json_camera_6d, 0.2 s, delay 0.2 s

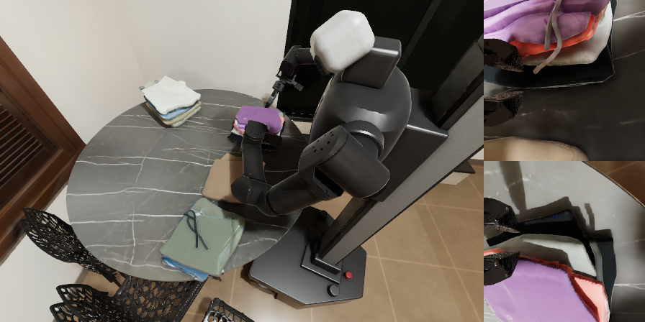R 153 -329 1316, -47 80 37, -25 28 -93, 26. L 46 -91 1157, -4 17 98, -30 94 -18, 29. Camera 866, 0 -64 -77
{"right": {"position": [0.153, -0.329, 1.316], "rotation": [0.845, 0.530, -0.071, -0.254, 0.281, -0.926], "gripper": 0.026}, "left": {"position": [0.046, -0.091, 1.157], "rotation": [0.953, 0.303, -0.013, -0.300, 0.937, -0.176], "gripper": 0.029}}

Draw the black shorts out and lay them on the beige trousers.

{"right": {"position": [0.150, -0.326, 1.318], "rotation": [0.844, 0.532, -0.069, -0.252, 0.280, -0.926], "gripper": 0.027}, "left": {"position": [0.047, -0.089, 1.160], "rotation": [0.952, 0.306, -0.015, -0.303, 0.936, -0.179], "gripper": 0.030}}
